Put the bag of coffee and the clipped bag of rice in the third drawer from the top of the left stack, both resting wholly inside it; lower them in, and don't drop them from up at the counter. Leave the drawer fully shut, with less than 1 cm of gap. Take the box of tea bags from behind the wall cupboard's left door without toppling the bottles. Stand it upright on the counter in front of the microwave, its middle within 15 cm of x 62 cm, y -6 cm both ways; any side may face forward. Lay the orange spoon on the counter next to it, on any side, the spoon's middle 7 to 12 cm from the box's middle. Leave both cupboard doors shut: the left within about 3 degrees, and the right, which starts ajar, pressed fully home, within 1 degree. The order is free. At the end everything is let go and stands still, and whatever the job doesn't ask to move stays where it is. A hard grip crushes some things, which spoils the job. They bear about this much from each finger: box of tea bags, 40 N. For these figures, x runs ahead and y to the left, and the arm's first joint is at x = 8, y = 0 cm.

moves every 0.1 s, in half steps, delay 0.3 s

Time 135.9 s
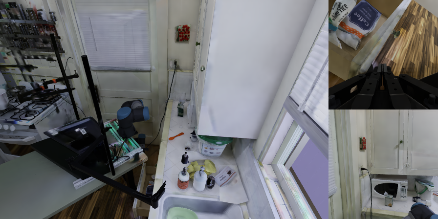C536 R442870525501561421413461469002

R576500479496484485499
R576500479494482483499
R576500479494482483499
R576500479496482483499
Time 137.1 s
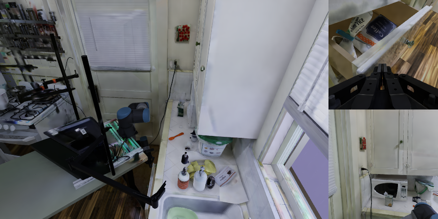C536 R468870520531558425416479449002

R564496479504480484499
R552496479502484488499
R543496482501488490499
R537498483501490492499
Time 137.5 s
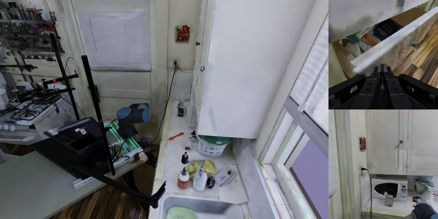C536 R477870518543557430421487440002

R533498484501492492499
R531498484503494494499
R528498486503494494499
R522498487
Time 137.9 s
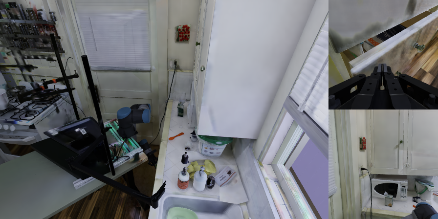C536 R481870517548556433423490437002

R516498490
R509498493
R505498497
hold
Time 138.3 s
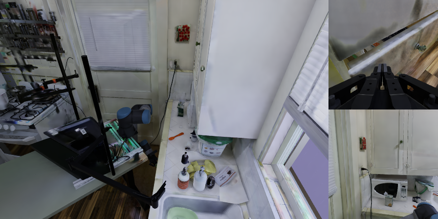C536 R485870515551556435425493435002

hold
hold
R487490506
R472482514
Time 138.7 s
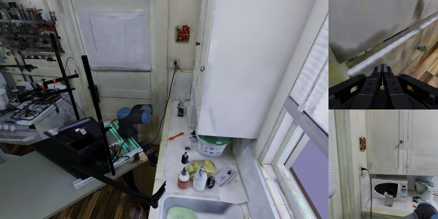C536 R485870515552556435425493434002

R453454532493498509499
R439428548485498518499
R429386569477496533499
R421350586469494548499
R422318592467492562499
R424296594465492572499
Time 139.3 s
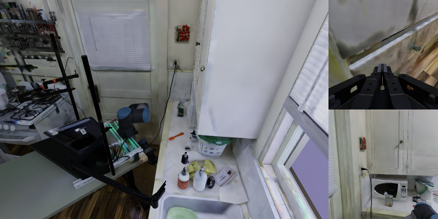C536 R480864519550556434426488434002

R435280586470490579499
R447270575474490585499
R463262559483486590540
R475256545492486596540
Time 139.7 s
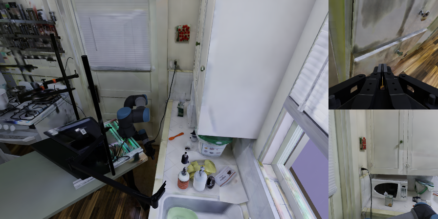C536 R472845529539557428433464435002

R488254531511482605540
R495256521527482609540
R508266515554478605540
R517276510575478600535
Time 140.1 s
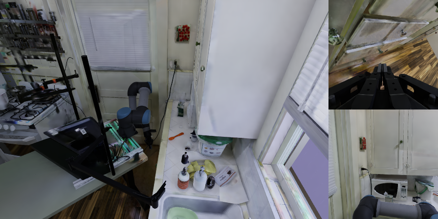C536 R467817538521562424455437436008

R536288505596472578523
R550296503612468561523
R570318490619462531513
R586336480622456508500
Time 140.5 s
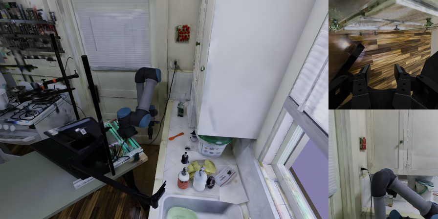C536 R467789541494578437490437423047

R607358459614450480500
R624374441605446457500
R644388412584442433500
R660398388569442415500
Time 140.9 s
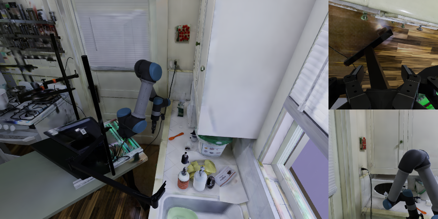C536 R476765540483597485513487402065

R659408361544444405500
R652416344524450400500
R623432358508462416500
R594446378500472431500
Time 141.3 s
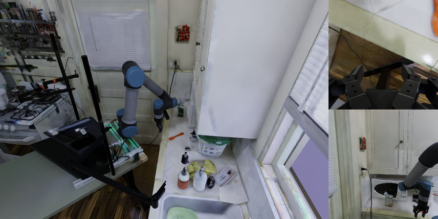C536 R493753529509598520536516408065

R561464416496482455500
R538476449498488473500
R522486473498494486500
R514492488499496492500
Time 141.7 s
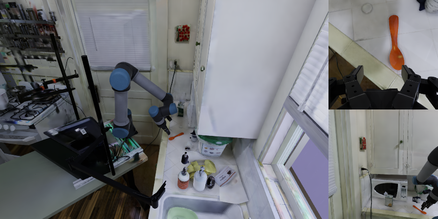C536 R506745513537589528553504415065

R508496497
R506496501
R506498503
R504498503
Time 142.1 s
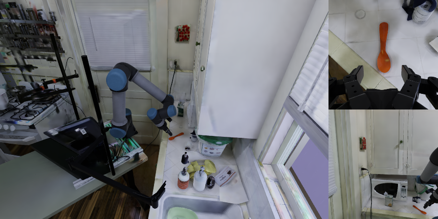C536 R508744509541587528556500417065

hold
hold
hold
hold
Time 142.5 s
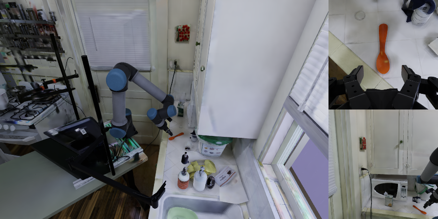C536 R509744510542586528556500417065

R513512510
R526524518
R551550538
R573572553
R579590556
R575598553
R560590543
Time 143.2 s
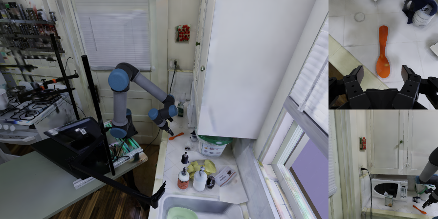C536 R513747513542586528556500417065

R546578533
R529554520500500500460
R518536513500500500460
R509520505500500500460
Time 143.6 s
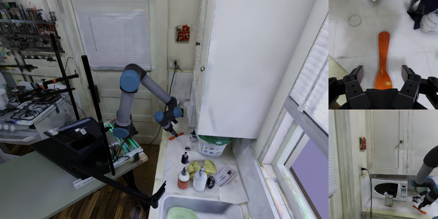C536 R522758519542586528556500417065

R504510503
R502506500500502502460
R500504500500502502463
R500502500500500502475
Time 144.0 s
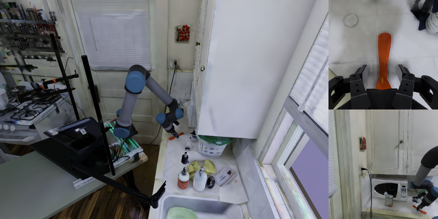C536 R524762520542586528556500417037

R500502500500500500475
R498498500500500500483
R498498500500500500483
R496482499500500500483
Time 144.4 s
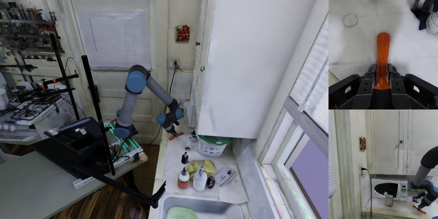C536 R524762520542587528556500417017

R494464499
R494446527504506503490
R496432554510512503490
R500434611519526507490
R503440658529538510490
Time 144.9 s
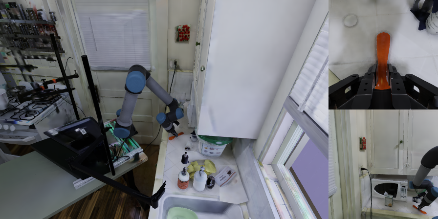C536 R524760521541587528555501417017

R504448697534546513490
R505454721540552514490
R504458725540554514490
R502462723540554514490
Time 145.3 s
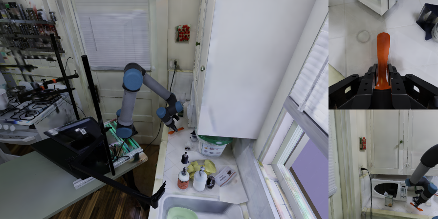C536 R524754532542586530547508412017

R502468684533544513490
R499474647527534510490
R498480597517522507490
R500486559512514504490
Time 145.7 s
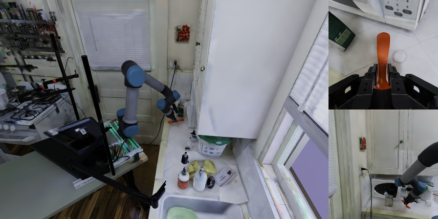C536 R526749558544583534526524407017

R500490530506508501490
R500492514
R501494506
R501494504
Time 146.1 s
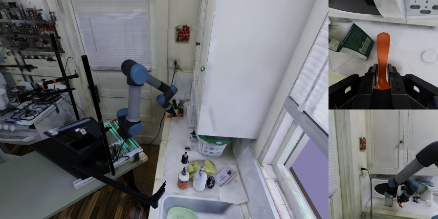C536 R525747572545582536514533407017

R500496502
hold
hold
hold
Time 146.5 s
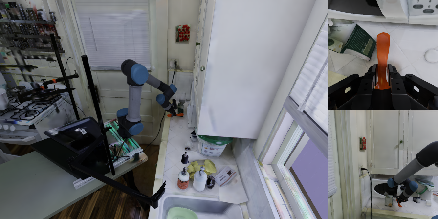C536 R526746573545582536513534407017

hold
hold
hold
hold
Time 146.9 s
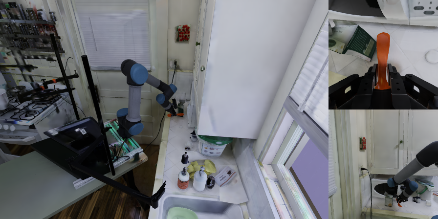C536 R526746574546581536513534407017

R508512503
R517524507
R534544517
R549560525
R552568532
R551570536
R538560530
R527552522
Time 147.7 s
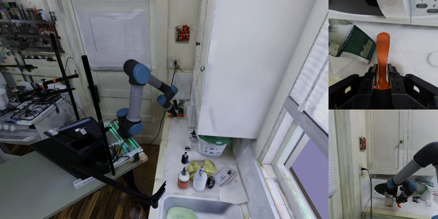C536 R529751576545581536514534407017

R516536514500500500514
R511524510500500500513
R505514505500500500513
R505506505500500500513
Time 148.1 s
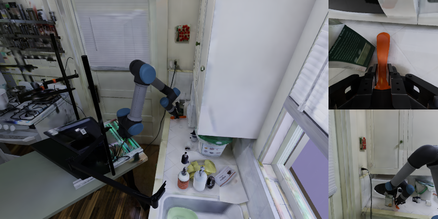C536 R534758579545581536514534407017

R504504503500500500509
R504502503
hold
hold
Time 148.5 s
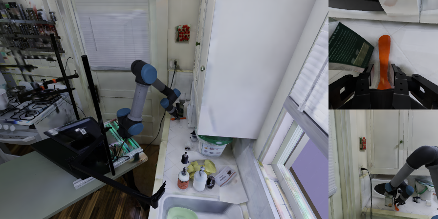C536 R534760579545581536514534407030

hold
R493486495
R484472488
R467446475
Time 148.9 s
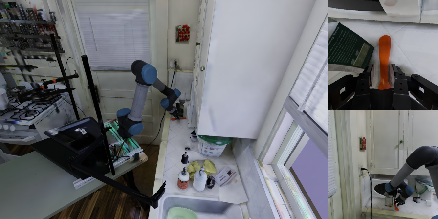C536 R534760579545581536514534407030

R453424465498500500500
R428402453484496496540
R407386446471494492540
R387376441453492487540
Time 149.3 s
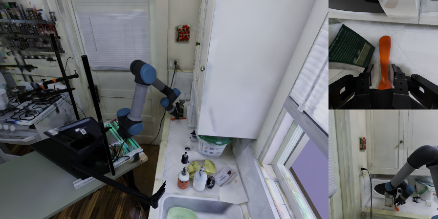C536 R532756578545581536514534407030

R374372437442490484540
R387390443446490484540
R406410452454490485527
R438438465469494489515
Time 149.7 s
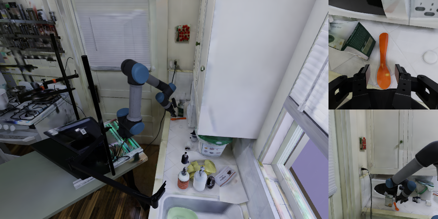C536 R523745573547584529516524404051

R463462476481496493515
R480480485490498497500
R489490490
R493496493
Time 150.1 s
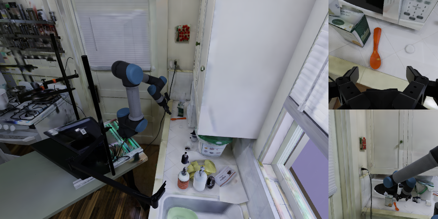C536 R511733567551585513521502402085

R495498495
R497500495
hold
hold
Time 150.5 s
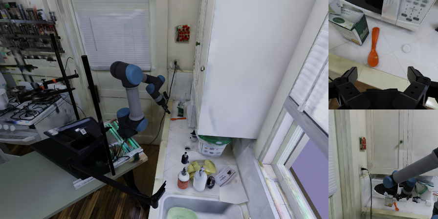C536 R510731567552585511521500402085

hold
hold
hold
hold
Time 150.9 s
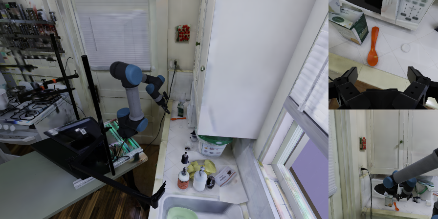C536 R509731566552585511521500402085

hold
hold
hold
hold
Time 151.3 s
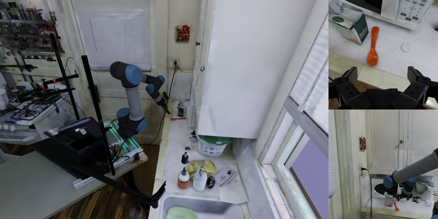C536 R509731566552585511521500402085

hold
hold
hold
hold
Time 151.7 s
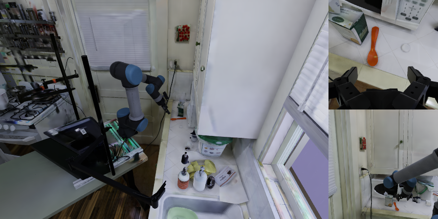C536 R510731566552585511521500402085

hold
hold
hold
hold
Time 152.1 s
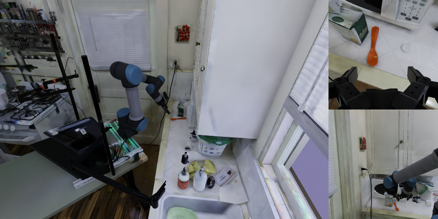C536 R510731566552585511521500402085

done
